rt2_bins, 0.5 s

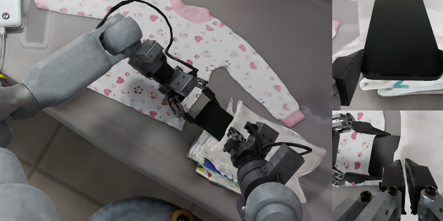R 372 11 165, 49 38 -79, 0 -90 -43, 7. L 394 75 92, -16 -91 -39, -99 17 1, 70. Camera 152 65 1149, 19 10 -98, 47 -88 0

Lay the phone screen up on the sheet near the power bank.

0 125 139 103 115 130 130 255 131 233 142 138 126 121 115
